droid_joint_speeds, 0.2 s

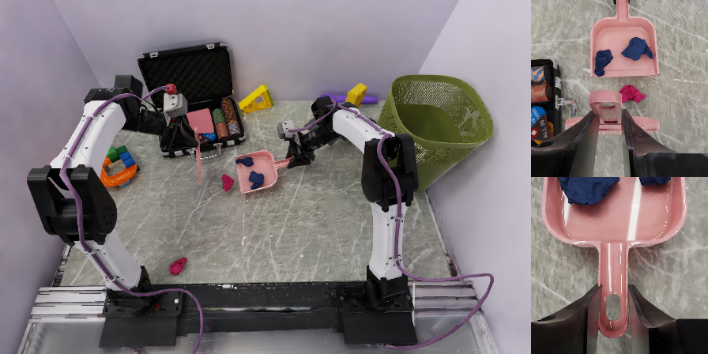R joints 14 127 100 -58 -51 -83, 403 -94 79, -12 77 -63, 99 16 2, 26. L joints 1 104 95 -65 63 74, 378 175 228, 13 -89 -43, -99 -14 -2, 22. Camera -124 7 858, 52 -3 -86, -2 -100 2

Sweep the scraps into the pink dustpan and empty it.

[-0.06, -0.41, -0.69, 0.41, 0.03, 0.17, 1.00, -0.04, -0.01, -0.03, -0.04, 0.00, 0.09, 1.00]
